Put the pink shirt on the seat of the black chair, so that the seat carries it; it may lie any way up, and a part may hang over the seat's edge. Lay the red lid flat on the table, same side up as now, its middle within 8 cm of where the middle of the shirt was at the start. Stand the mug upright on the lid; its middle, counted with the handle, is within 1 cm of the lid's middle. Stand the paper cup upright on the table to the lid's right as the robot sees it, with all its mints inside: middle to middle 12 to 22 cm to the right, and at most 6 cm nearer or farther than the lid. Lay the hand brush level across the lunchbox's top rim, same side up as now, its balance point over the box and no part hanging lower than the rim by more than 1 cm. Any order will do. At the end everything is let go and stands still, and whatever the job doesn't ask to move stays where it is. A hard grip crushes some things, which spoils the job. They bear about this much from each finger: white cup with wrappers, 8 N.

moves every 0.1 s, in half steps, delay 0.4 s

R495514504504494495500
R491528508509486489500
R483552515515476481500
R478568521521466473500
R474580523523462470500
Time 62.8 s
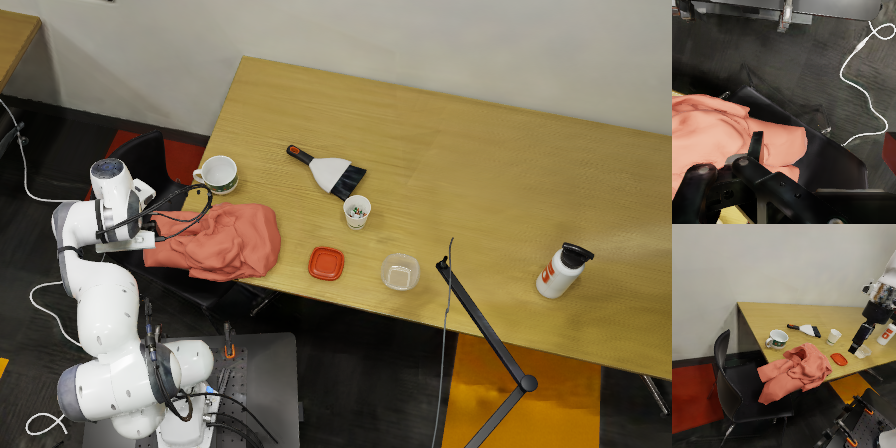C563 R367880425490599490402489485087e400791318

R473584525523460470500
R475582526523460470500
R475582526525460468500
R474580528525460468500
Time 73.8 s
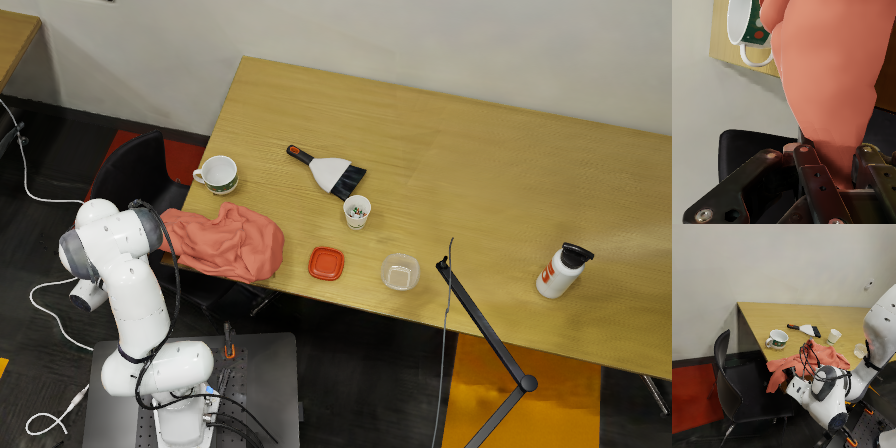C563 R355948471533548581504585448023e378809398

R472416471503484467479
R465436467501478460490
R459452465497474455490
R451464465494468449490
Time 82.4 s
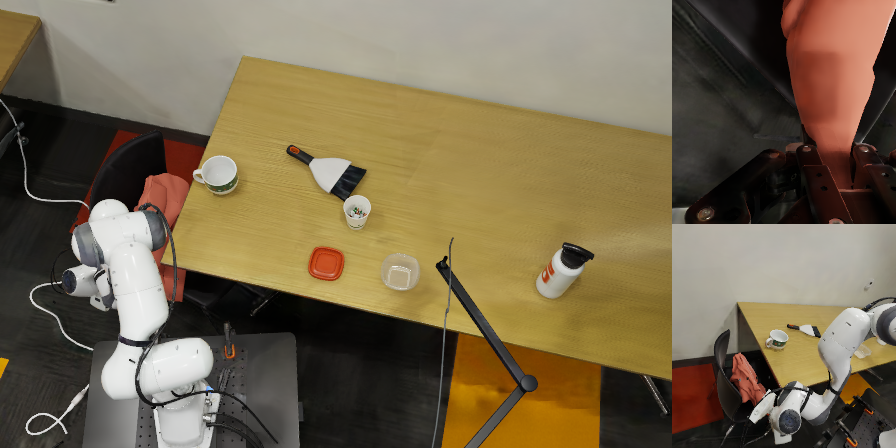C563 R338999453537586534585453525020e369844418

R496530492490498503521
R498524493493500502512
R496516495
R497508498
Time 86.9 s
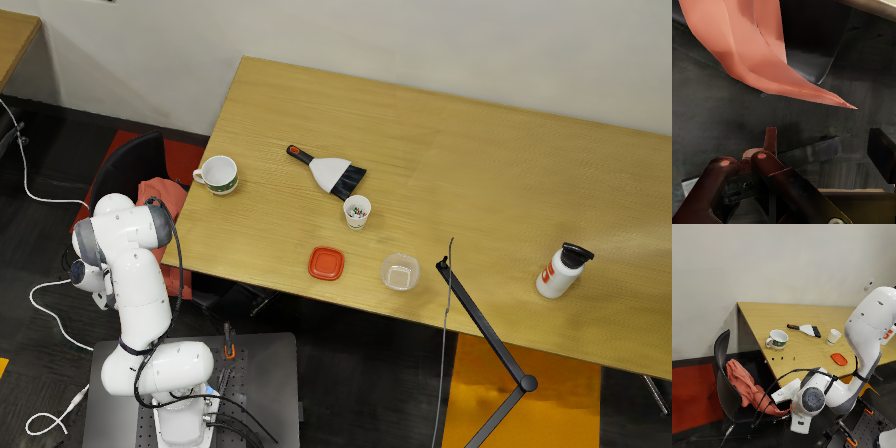C563 R355985438538591518593464490070e380822409

R587446492503534510491
R589448493503534510500
R562460495502524507500
R562462498501524508500
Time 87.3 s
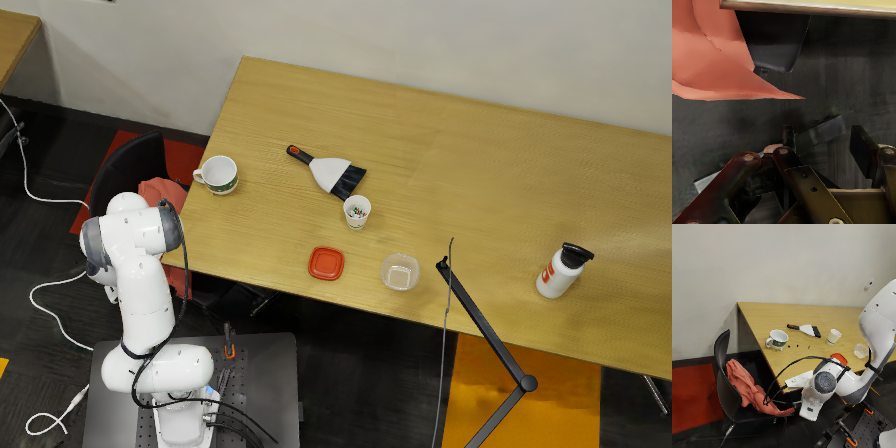C563 R366979435536592512591468474046e387814405

R567464499501526508500
R578462500501528508500
R564470502499520507500
R570470504501518508500
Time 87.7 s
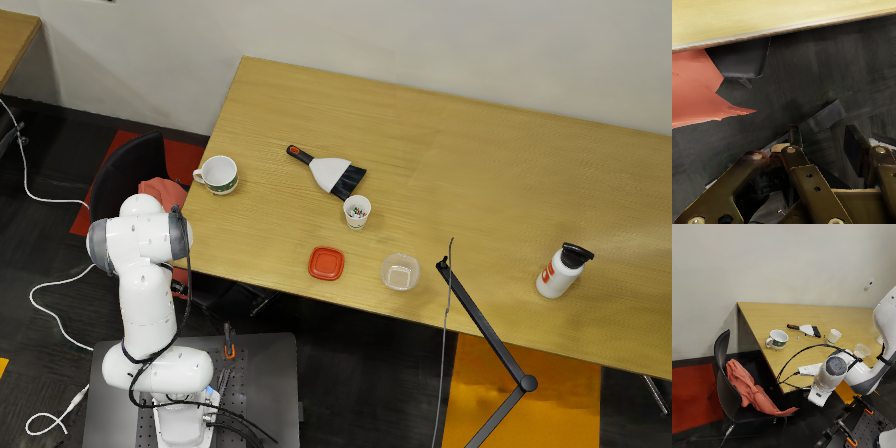C563 R380972434534594506586472457038e394807398

R575470505501520508500
R586468506501524508500
R571474507499518507500
R573476507501518508500
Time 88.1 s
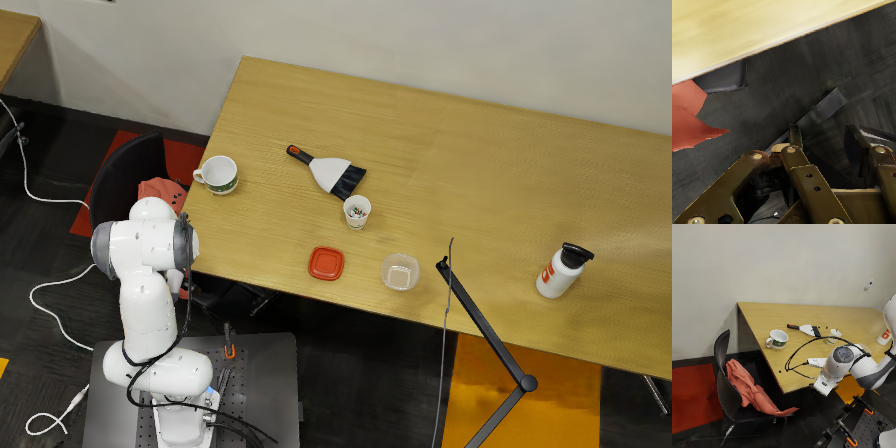C563 R390967434531595503579476443038e399802393

R578476507501520508500
R588476508501522508500
R572482508501516508500
R577482509501516508500
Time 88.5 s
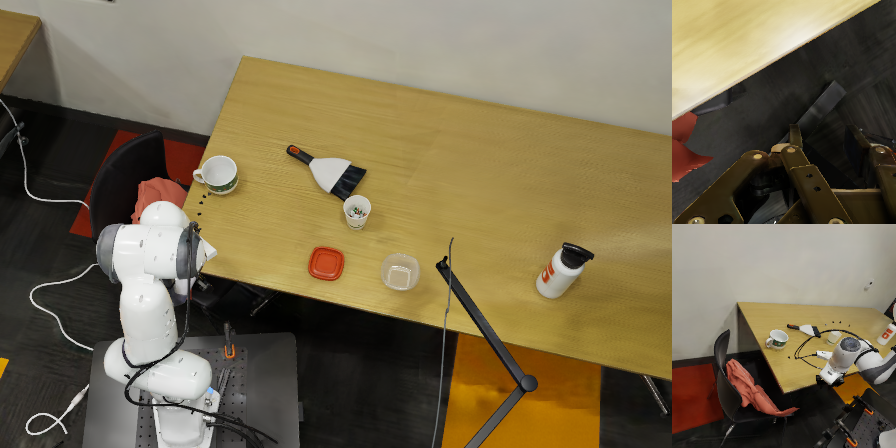C563 R401963434528596500570479432038e403799388

R579484509501518508500
R589484509503522510500
R574488509502516507500
R580490511502518507500
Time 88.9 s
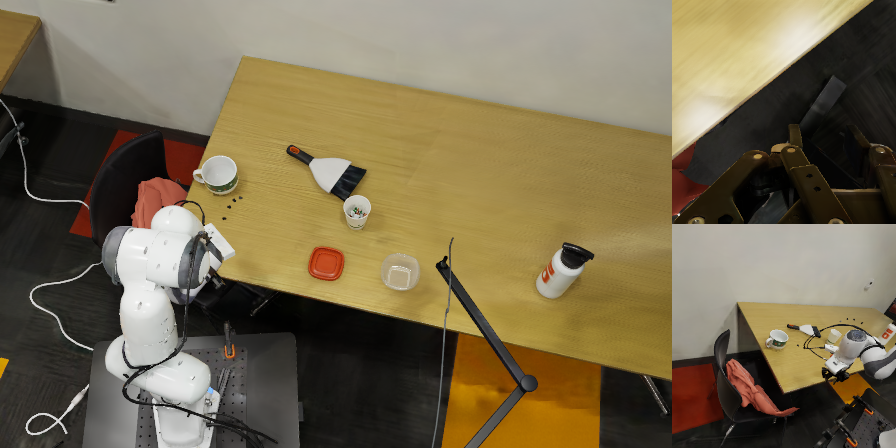C563 R412960435524597498561483423038e407797384

R583490514502520507500
R592490518503522510500
R579492519502516507500
R584494519502516507500
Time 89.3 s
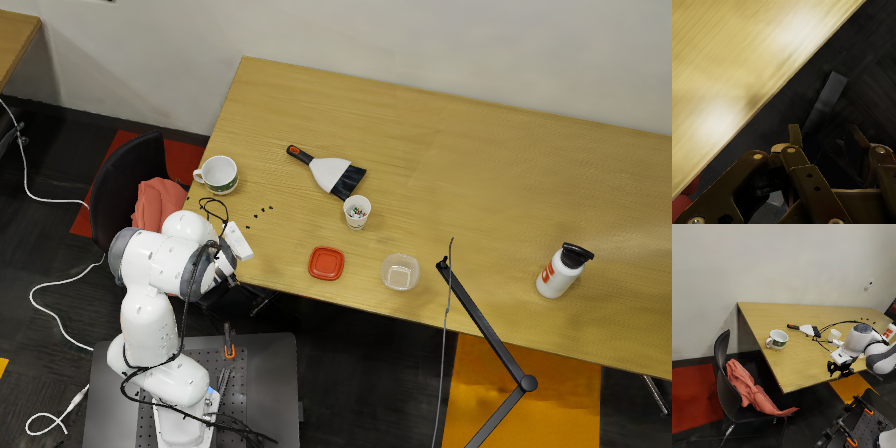C563 R424958435521598496550486414038e411796381

R586496519504518508500
R594496522503520510500
R578500520502514507500
R580504521501516508500
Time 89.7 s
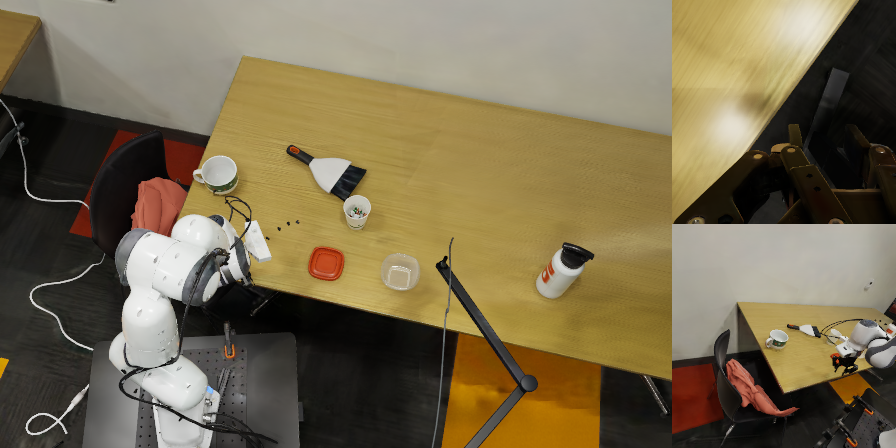C563 R435956436517598496537490408038e414796378

R578508523500518510500
R587512525501522511500
R575516521499516512500
R576520519497516510500
